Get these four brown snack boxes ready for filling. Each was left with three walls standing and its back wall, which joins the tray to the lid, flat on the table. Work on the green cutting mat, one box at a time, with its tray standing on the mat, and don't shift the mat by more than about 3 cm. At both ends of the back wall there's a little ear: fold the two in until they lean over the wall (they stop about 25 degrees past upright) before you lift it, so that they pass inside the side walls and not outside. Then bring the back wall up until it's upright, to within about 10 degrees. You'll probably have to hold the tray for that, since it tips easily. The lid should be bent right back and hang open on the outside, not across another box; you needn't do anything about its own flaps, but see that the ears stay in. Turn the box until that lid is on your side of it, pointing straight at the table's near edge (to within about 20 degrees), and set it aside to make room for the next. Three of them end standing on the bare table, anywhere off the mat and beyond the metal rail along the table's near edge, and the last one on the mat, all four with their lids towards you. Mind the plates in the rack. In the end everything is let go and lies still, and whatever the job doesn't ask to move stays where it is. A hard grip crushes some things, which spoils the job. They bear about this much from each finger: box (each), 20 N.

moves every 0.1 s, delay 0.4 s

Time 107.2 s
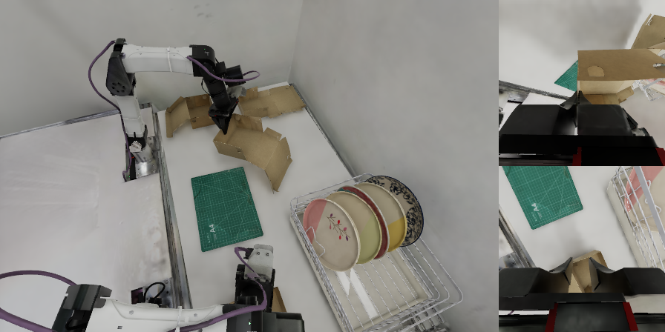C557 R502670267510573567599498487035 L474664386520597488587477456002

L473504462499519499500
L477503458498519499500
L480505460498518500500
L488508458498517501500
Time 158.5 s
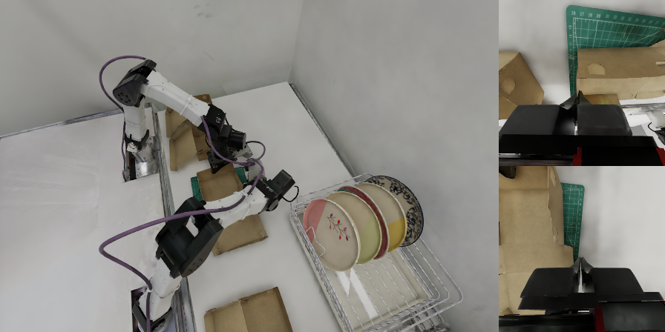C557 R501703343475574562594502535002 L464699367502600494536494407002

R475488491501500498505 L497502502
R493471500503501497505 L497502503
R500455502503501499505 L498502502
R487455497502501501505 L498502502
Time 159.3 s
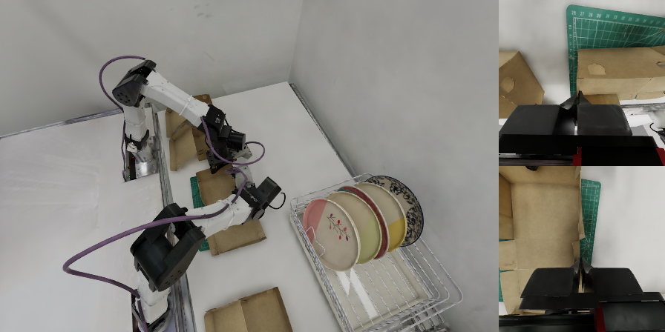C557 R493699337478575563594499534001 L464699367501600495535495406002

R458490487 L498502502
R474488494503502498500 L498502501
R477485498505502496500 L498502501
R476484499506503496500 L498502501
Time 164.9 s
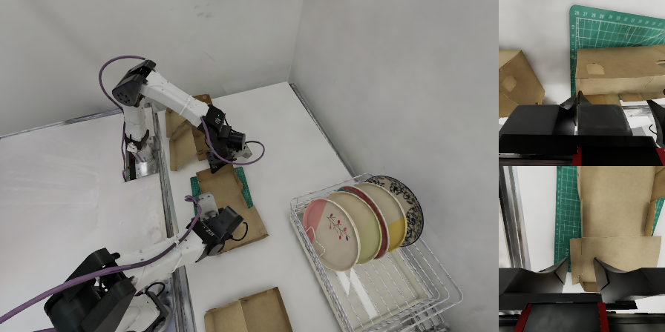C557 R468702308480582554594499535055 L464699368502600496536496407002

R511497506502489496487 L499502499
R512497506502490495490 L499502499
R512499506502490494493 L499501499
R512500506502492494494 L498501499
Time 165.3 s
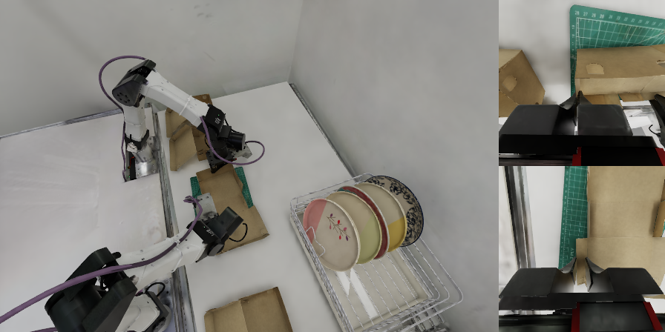C557 R465702307474581552592504539016 L464699368502600497536496407002

R512501506502494494495 L498502499
R513491509503495493495 L499502499
R514482512503496492490 L498502499
R513473514505496493490 L498502499
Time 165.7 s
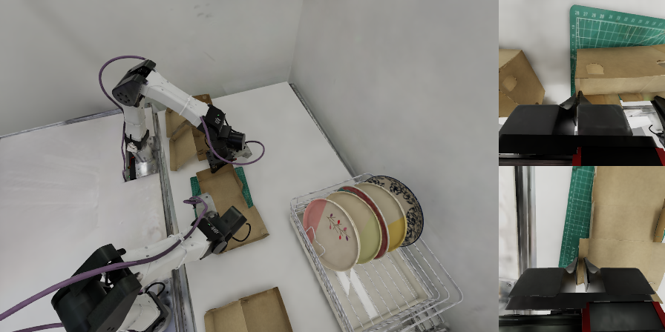C557 R465701307470581551589505544011 L464699368502600497536496407002

R510467516507497495500 L499501499
R503464519510497498500 L499502499
R497460523514497502504 L498502499
R492463529517497504500 L499501499
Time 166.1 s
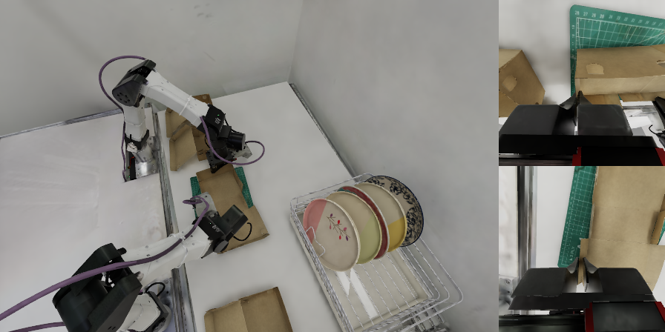C557 R467699308471581551589503546005 L464699368502600497536496407002

R488466533520497507500 L498502499
R488472530518498507500 L498501499
R488479528516498508500 L498502499
R488484525514498508500 L498502499
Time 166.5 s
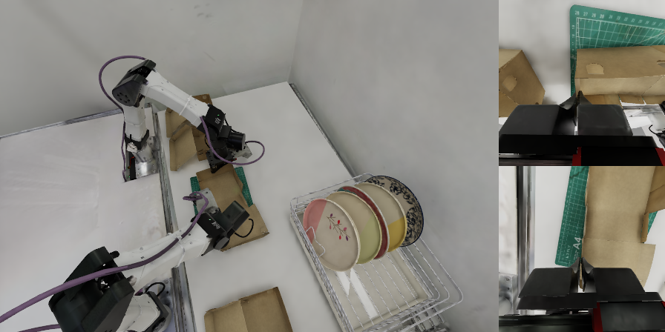C557 R468695309472580553589500546003 L464699368502600497536496407002

R500500500500500500500 L498502499
R500500500500500500500 L499502499
R499502497 L498502499
R496501498 L498501499
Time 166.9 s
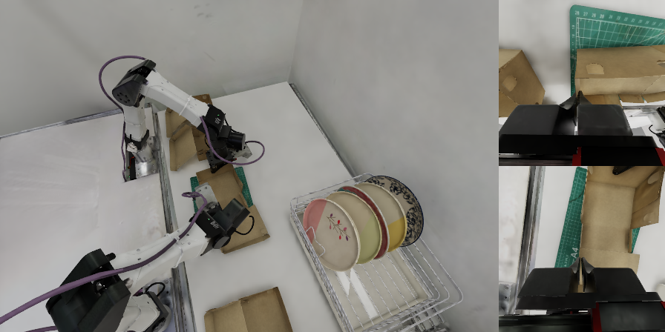C557 R467690316468571563588497547004 L464699368502600497536496407002

R496501499 L498502499
R496501499 L498502499
R496501499 L499502499
R496501499 L499501499
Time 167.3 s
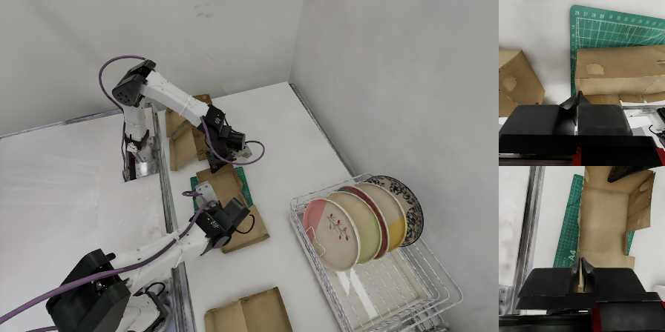C557 R468690317469571564588496547004 L464699368502600497536496407002

R497501498 L498501499
R497501498 L498501499
R484501505498503501500 L498501499
R471500513497505501500 L499501499
R473500513498505501500 L498501499
R477503518499508500500 L498502499
R485510521500511499500 L498502499
R489512518499510499500 L499502499
R495515518501507499500 L498501499
R507518517502506499500 L498501499
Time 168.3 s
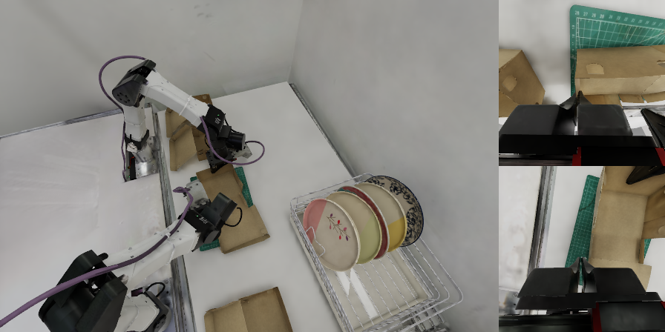C557 R458693319467573560588501547004 L464699368502600497536496407002

R521513516503505498500 L498502499
R531504517503504498500 L498502499
R535495519505503497500 L498501499
R537488523507502496500 L498501499
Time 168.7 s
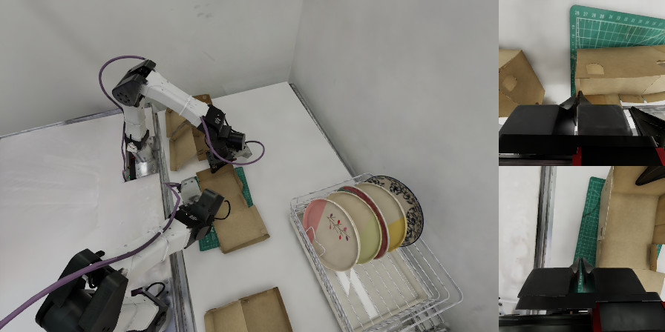C557 R453698322470575559590503542004 L464699368502600497536496407002

R525488520506499497500 L498501499
R516489515505498498500 L498501499
R512478513507498495500 L498502499
R508467511508499493500 L499501499
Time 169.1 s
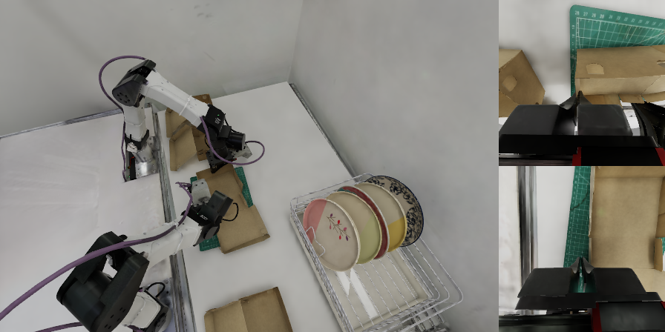C557 R461702323472576559593504538004 L464699368502600497537496407002

R509457507508499493500 L498501499
R511449502508500494500 L498501499
R516457488504500494539 L498502499
R519471474499501494539 L499501499
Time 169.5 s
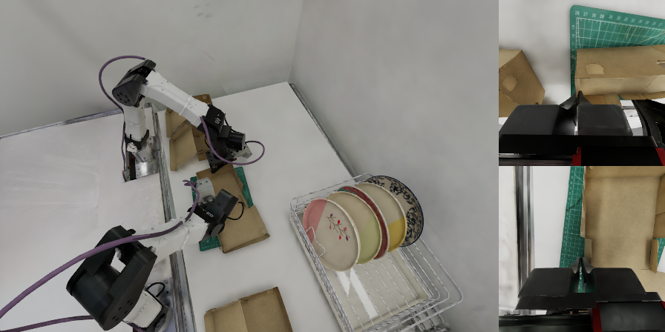C557 R461702323469576558592507539003 L464699368502600497537496407002

R516483470496500495530 L498501499
R511497471495499496500 L498501499
R509505475495498497500 L498501499
R508510478495498497500 L498502499
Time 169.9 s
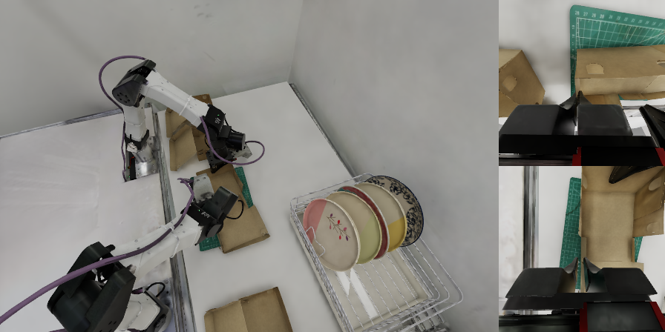C557 R463693322473575561592501539027 L464699368502600497537496407002

R506513479495498497500 L498501499
R503513482495498498500 L498501499
R501514488497498498500 L498501499
R501513494 L498501499
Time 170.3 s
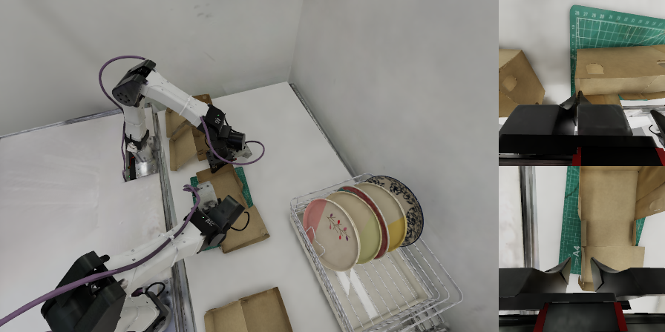C557 R467693312475579557593502538042 L464699368502600497537496407002

R501514497 L498501499
R504512500 L498501499
R505511502 L498501499
R505510503 L498501499
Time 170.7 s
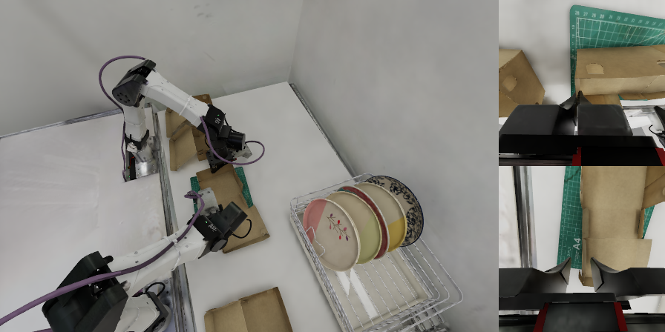C557 R467696308475581553592503539042 L464699368502600497537496407002

R505510503 L498501499
R506507503 L498501499
R505504503 L498501499
R505502503 L498502499
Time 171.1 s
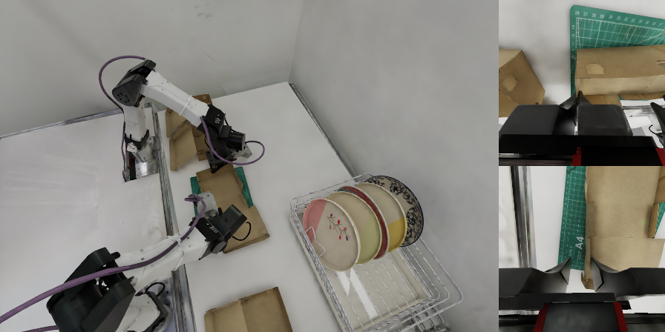C557 R467700307474581552592504540042 L464699368502600497537496407002

R505501502 L498501499
R504501502 L498501499
R504501501 L498501499
R503501501 L498501499
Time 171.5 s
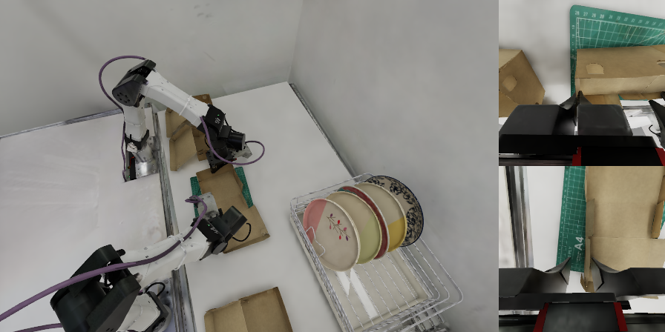C557 R467701308475581553592503540042 L464699368502600497537496407002

R502501500 L498502499
L498502499
L498501499
L498501499
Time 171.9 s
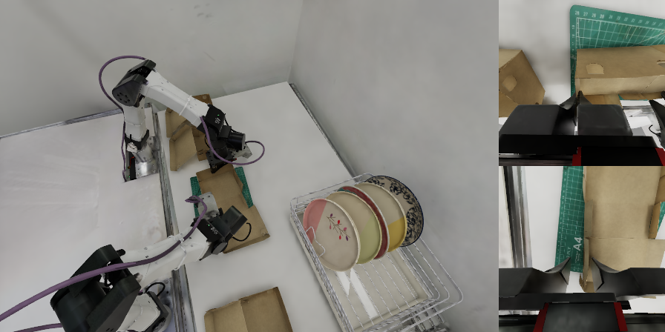C557 R468701308475581553592502540042 L464699368502600497537496407002

L498501499
L498501499
R499500500499496500463 L498501499
R498500499499493500463 L499501499
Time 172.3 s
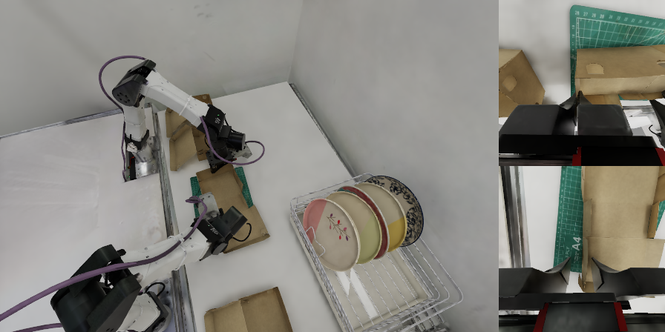C557 R468701308476581553592501540042 L464699368502600497537496407002

R498500499499490500473 L499501499
R499497500500489500500 L499501499
R498497500500490501500 L499501499
R498497500500490501500 L499501499
R498497500500492501500 L499501499
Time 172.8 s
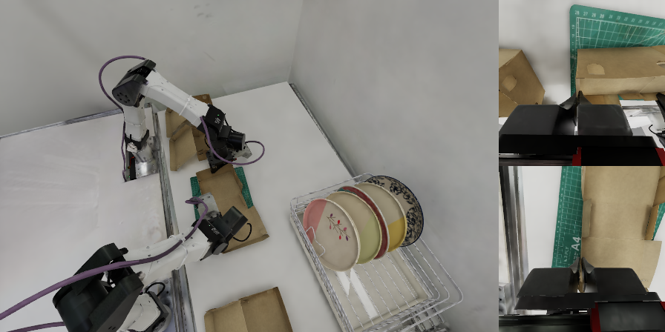C557 R468702308475581553590499543003 L464699368502600497537496407002

R498497500499494500500 L499501499
R499496500499496500500
R499496500499496500500
R499488502500496500500
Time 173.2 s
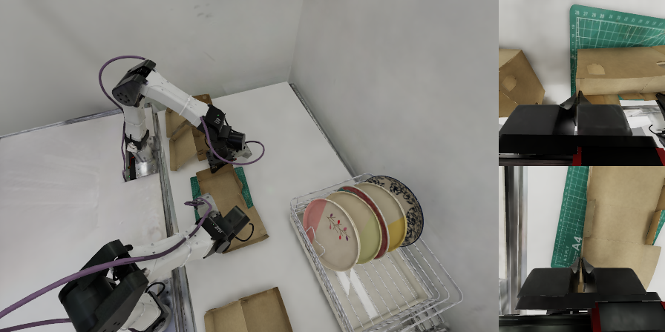C557 R468702308471581551587500549004 L464699368502600497537496407002

R498480504501496499500
R497472506503497500506
R496466508505498501500
R494462513509498502500
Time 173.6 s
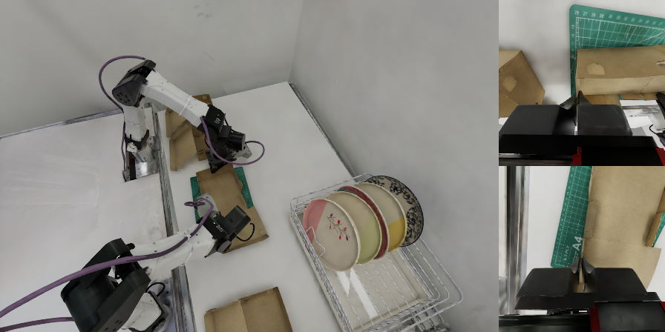C557 R468702308470581550586501551005 L464699368502600496536496407002

R492460518512499504500
R488466523515499506500
R485471527517499508500
R487476524515499507500
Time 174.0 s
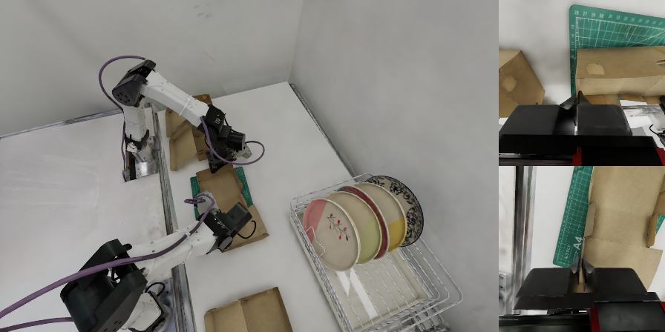C557 R468697309468580550586502551005 L464699368502600496536496407002

R484480527516499509500
R484484528517499510500
R484487530517498510500
R485491525515498508500
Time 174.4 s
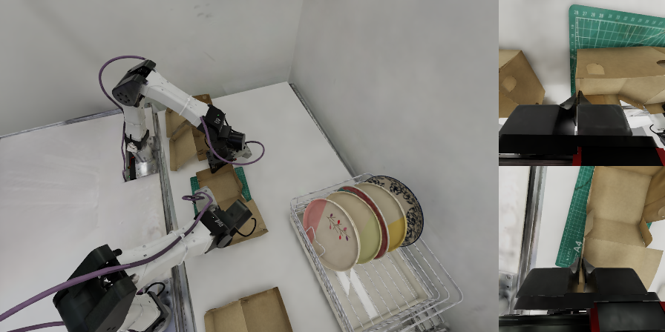C557 R467693311466576555586502551005 L463699368501600496535496407002

R487495521512498507500
R488498518510499506500
R488500517510499506500
R490500514508499505500
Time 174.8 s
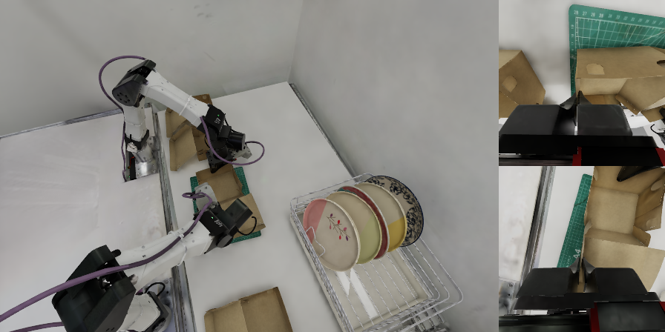C557 R465690317461568563586502551005 L463699368501600496535496406002

R492501512508499504500
R495501512507500504500
R495501510506500503500
R496501508505500503500
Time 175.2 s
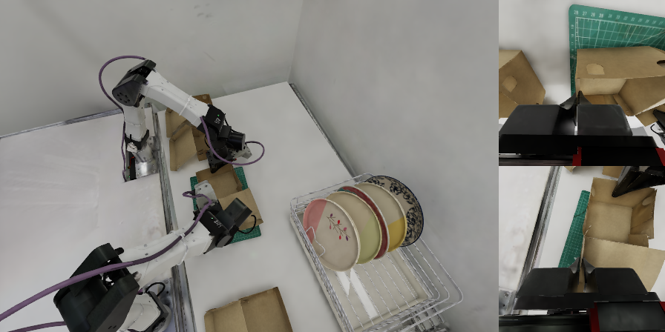C557 R463690320459561568586501551005 L463699368501600496535496406002

R497500506503500502500
R497500505
R497500504
R497500504
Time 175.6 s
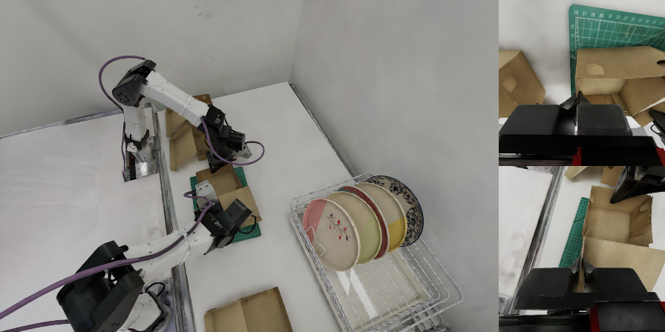C557 R463690322457557570586502551005 L463699368501600496535496406002

R497500504
R498500503
R498500502
hold
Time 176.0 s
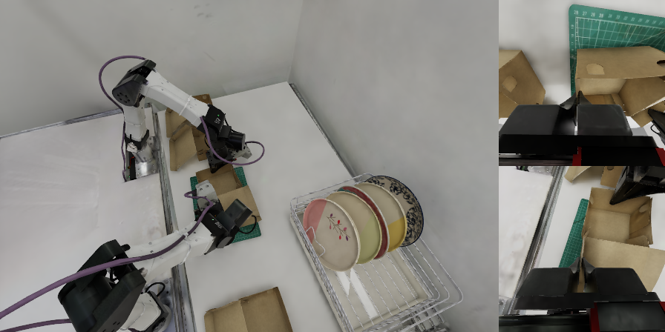C557 R462690322457556570586502551005 L463699368501600496535496406002

hold
hold
hold
R499500499500500500524
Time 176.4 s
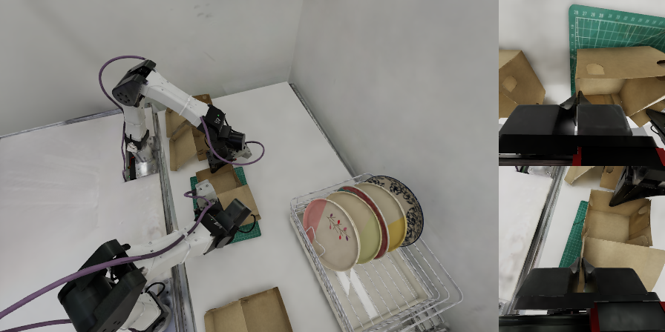C557 R462690323457555571586502551005 L463699368501600496535496406002

R499500499500500500524
R499499499500500500520
hold
hold
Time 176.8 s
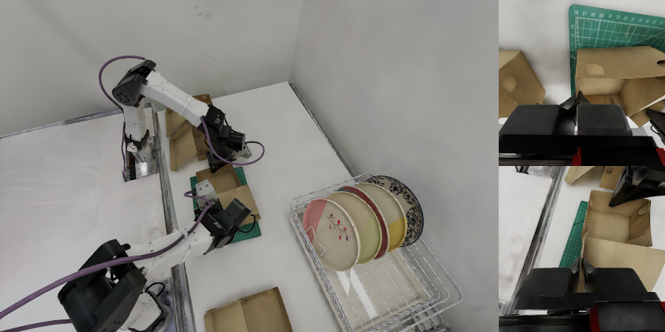C557 R462690323457555571586501551007 L463699368501600496535496406002

hold
hold
R504486492498504499508
R508474484496509497508
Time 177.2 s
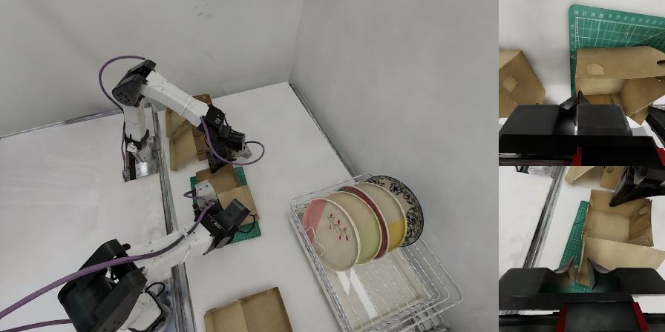C557 R462690323457555571586501551028 L463699368501600496535496406002

R509472483495510497506
R515469477494513496500
R522473471492515498500
R526476468490517499500
R530478465492516498500
R531482463493515498500
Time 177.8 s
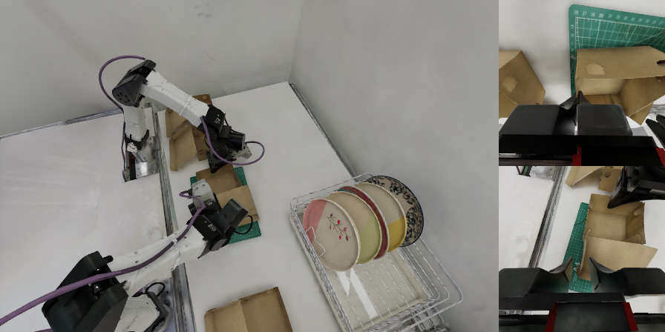C557 R462683320461557573588499548035 L463699368501600496535496406002

R533487459493514498500
R525490470494509498500
R524489471495507497500 L501491498499502501500
R525489469495507496500 L502481497500504501500
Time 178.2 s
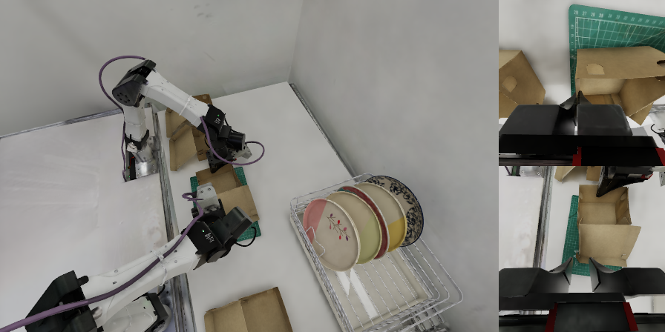C557 R469678311473562574594502533035 L463699368501600496535496406002

R531489463495510497500 L503472496500506501500
R526491469495508497500 L505471496499504499500
R524492470495507498500 L510470495499507497500
R524494468494507499500 L517471492498509495500
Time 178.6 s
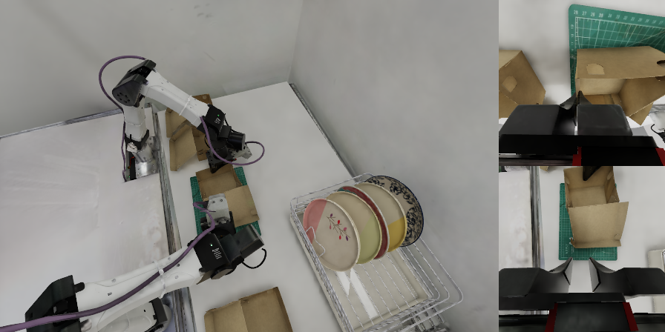C557 R476677302480565574597503524035 L463699368500600497533497406002

R530493462494509499500 L524469488498512493500
R525494468494508499500 L524474489497509492500
R523494469494507499500 L522477489497510492500
R523494467494507500500 L520479490497510493500
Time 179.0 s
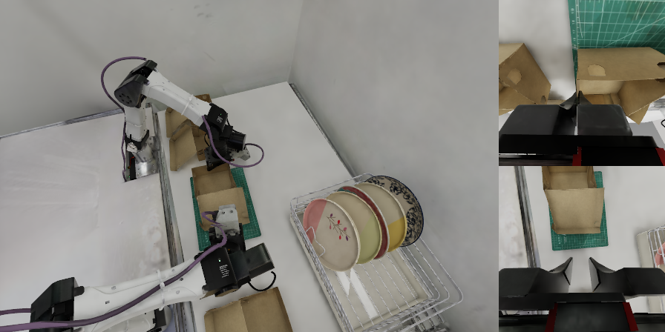C557 R484675293488566574599501515035 L460695369492600498524500403002

R529493461494509500500 L524478488497512492500
R524494467495508500500 L524479489497509491500
R521494468494507501500 L524479488497510491500
R521494467494507501500 L523480488497511491500
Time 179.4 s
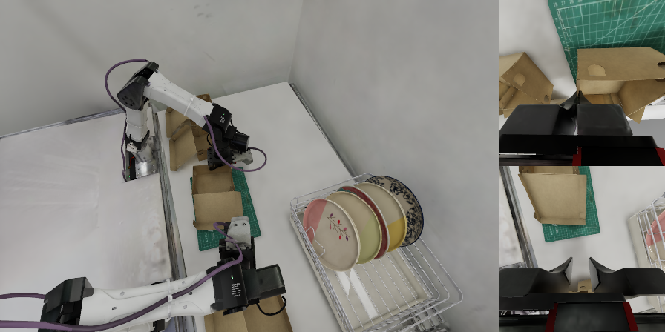C557 R491673285495569572600500506035 L462693367492600499511500401002

R528492461494510501500 L526480487497512491500
R522495466495509501500 L524481488497509491500
R511496479496505501500 L525481488497512492500
R502497490496501502500 L526481487496516492500
